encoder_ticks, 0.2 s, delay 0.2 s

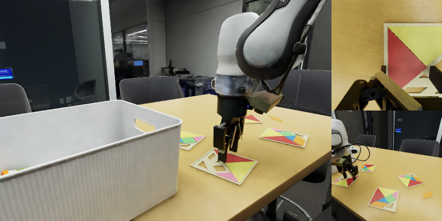R joints -19 -2 42 -155 1 155 1, 380 161 17, 1 1 -100, -37 93 0, 68. Camera 26 535 273, 86 -45 -26, -47 -88 -2
1835,2028,2525,289,2059,3808,2054,68

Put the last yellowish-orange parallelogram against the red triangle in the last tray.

1852,1933,2523,301,2172,3712,1970,67
